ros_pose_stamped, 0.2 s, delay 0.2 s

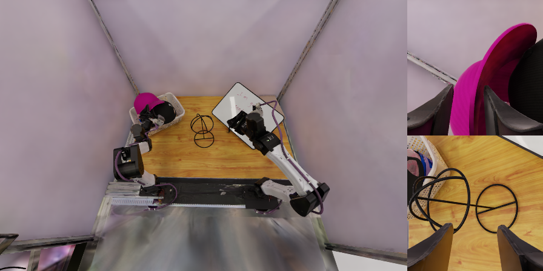R 301 -130 288, 85 30 -43, -6 -76 -64, 41. L 430 354 262, 93 -25 25, 9 -52 -85, 26. Camera -175 4 953, 51 3 -86, 2 -100 -2
right_pose: {position: {x: 0.3006, y: -0.1301, z: 0.2875}, orientation: {x: -0.824, y: 0.192, z: -0.450, w: 0.286}}
right_gripper: {position: 0.0414}
left_pose: {position: {x: 0.4299, y: 0.3535, z: 0.2615}, orientation: {x: -0.480, y: 0.378, z: -0.729, w: 0.308}}
left_gripper: {position: 0.0259}

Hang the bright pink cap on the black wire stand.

right_pose: {position: {x: 0.3112, y: -0.0673, z: 0.3251}, orientation: {x: -0.815, y: 0.253, z: -0.361, w: 0.375}}
right_gripper: {position: 0.0399}
left_pose: {position: {x: 0.4472, y: 0.3701, z: 0.2852}, orientation: {x: -0.569, y: 0.252, z: -0.727, w: 0.289}}
left_gripper: {position: 0.0000}
